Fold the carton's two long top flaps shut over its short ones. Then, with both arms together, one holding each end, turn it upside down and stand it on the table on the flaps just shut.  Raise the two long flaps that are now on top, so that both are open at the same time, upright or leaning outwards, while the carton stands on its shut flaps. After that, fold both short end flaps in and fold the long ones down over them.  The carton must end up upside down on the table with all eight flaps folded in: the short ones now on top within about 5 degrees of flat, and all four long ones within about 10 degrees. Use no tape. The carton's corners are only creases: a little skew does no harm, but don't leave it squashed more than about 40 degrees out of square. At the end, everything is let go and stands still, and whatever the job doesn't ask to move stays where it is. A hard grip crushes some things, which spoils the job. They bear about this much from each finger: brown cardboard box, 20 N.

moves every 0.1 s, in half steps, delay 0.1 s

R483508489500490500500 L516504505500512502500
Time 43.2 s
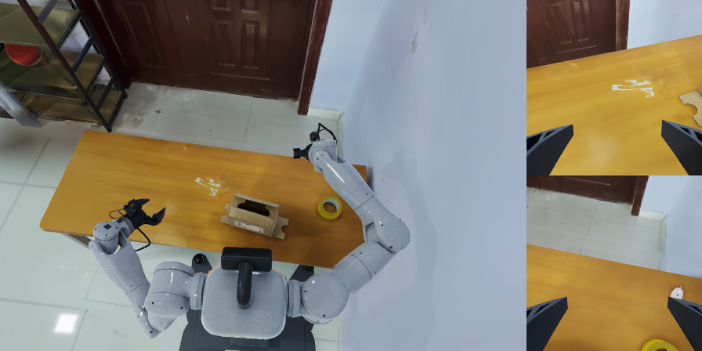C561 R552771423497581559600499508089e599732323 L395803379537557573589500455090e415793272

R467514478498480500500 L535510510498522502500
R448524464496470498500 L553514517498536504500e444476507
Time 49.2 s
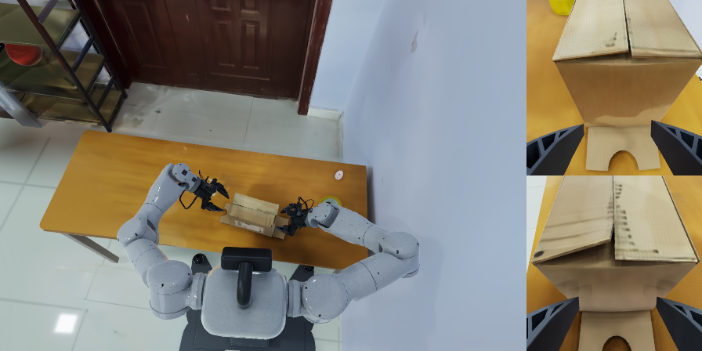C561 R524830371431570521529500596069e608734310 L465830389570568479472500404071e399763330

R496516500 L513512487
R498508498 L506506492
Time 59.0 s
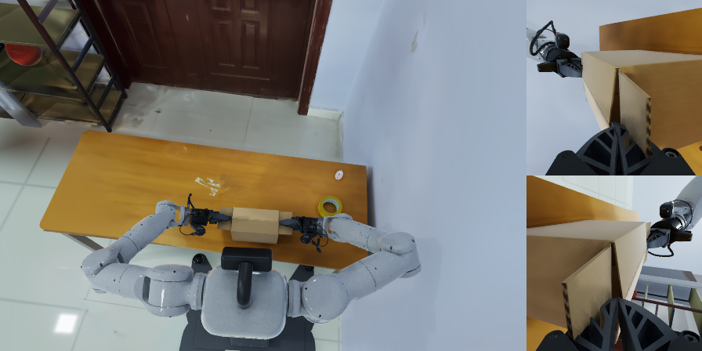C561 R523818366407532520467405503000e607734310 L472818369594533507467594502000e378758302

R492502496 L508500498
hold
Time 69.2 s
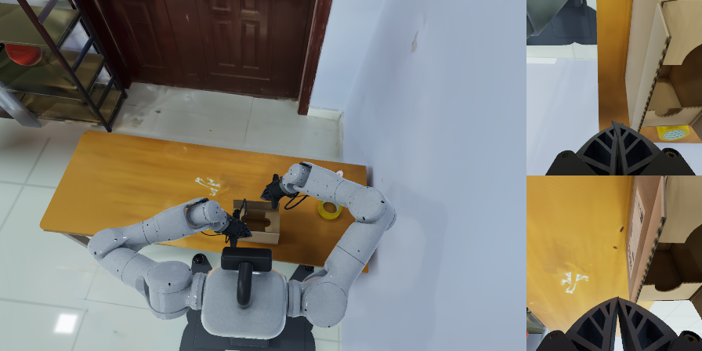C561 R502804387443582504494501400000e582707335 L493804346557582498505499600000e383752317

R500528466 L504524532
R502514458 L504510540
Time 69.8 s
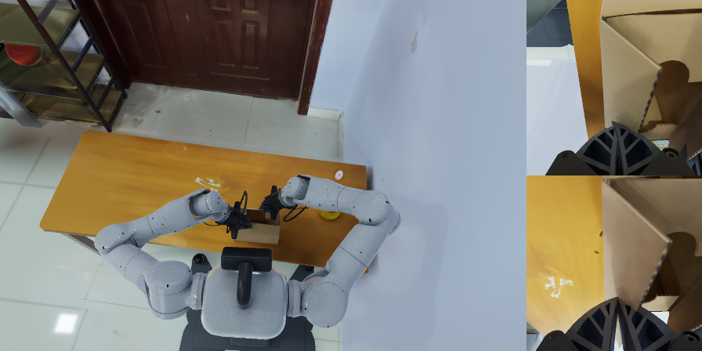C561 R501809377443582503495501400000e585708333 L493810357557582497505500600000e386754321

R504536468 L504530532
R505536476 L503530524
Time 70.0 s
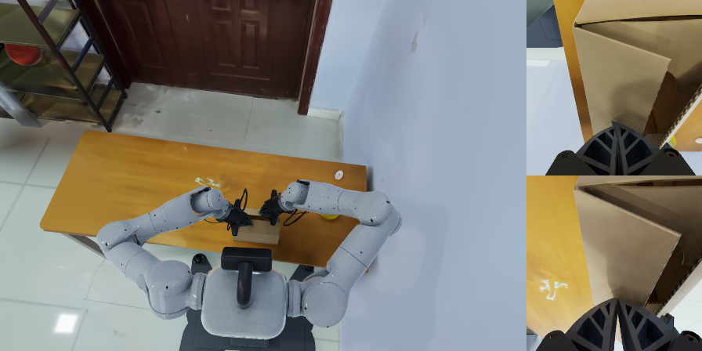C561 R501813373443582504495501400000e586709332 L493813361557582497505500600000e387753324

R503532486 L503526512
R504528492 L502524504
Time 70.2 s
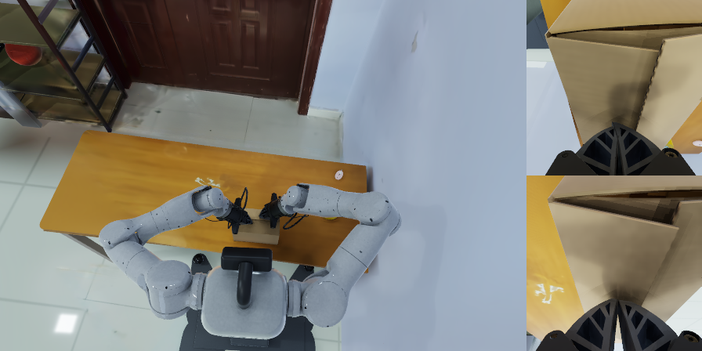C561 R501816371443582503495501400000e586711333 L493816364557582498505499600000e388754325

R510502496498500498514 L498500500500500500514
R516480499500500498508 L492478498500500500508
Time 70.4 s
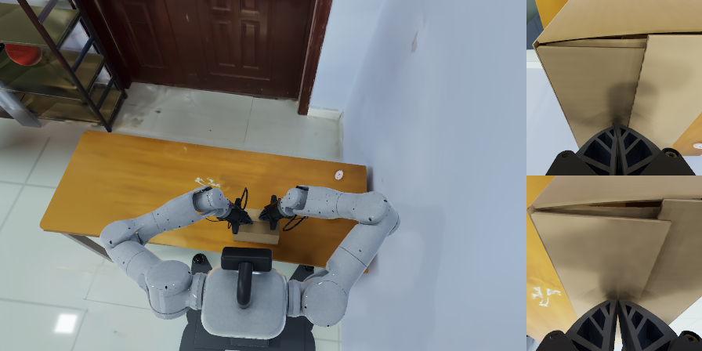C561 R501818370443582503495500400002e586711333 L493818364557582498505500600002e388754325

R532458500502500500519 L474456503500500500519
R548450496500500500514 L458444510500500500514
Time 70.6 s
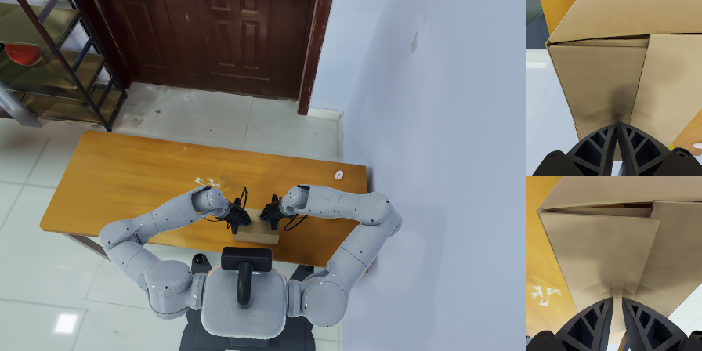C561 R503815369443582502496500400011e588710331 L492815364557582497505500600012e387753324

R560448495500502500528e536460448 L445442517502500500528
R564450491502502500521e537462442 L439444519502500498521
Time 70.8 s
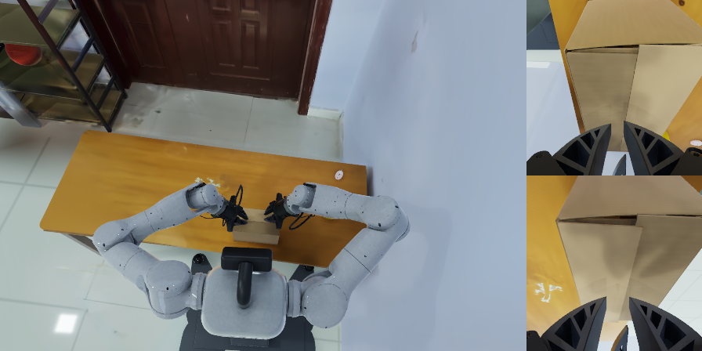C561 R507809368443582502496500400026e591706327 L487810364557582496505501600027e384749322

R568452489502502498531 L435446521502498500531
R567452487500502500522 L435448521502498500522
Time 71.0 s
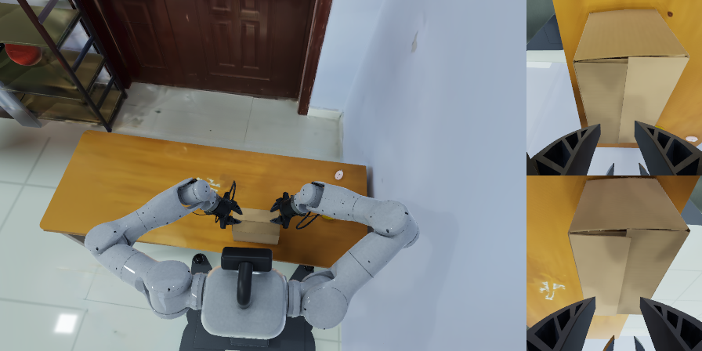C561 R514804367443582502496500400045e595703321 L481805366558582496505501600046e381746319

R558458491500502500524 L445454519504500500524
R550466494500504500514 L453462518502500500514
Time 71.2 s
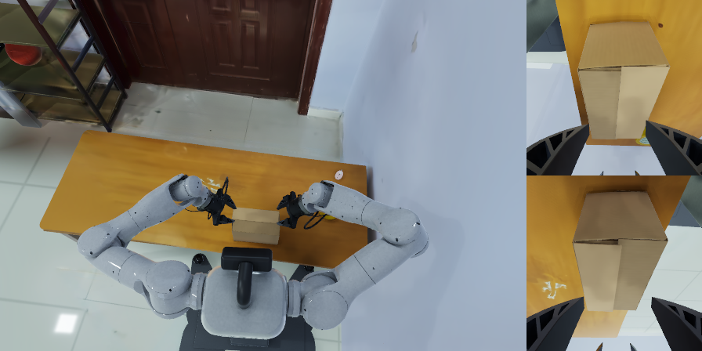C561 R520800366443582502496500400064e599701315 L475800367558582496505501600065e379742316

R528480497502502500507 L475478511502500500507
R510494500 L492490506
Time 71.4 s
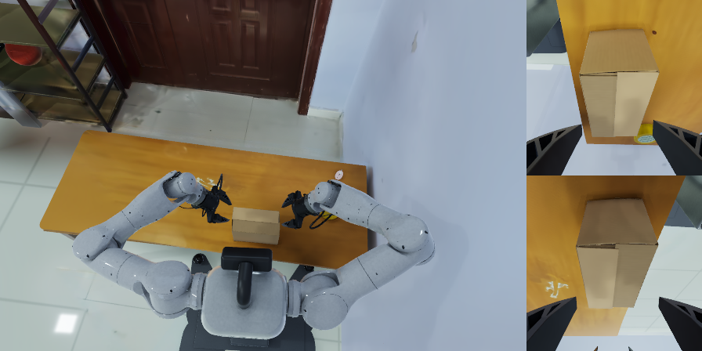C561 R524797365443582502495500400074e601700310 L471797368558582497505500600075e377740314

hold
hold
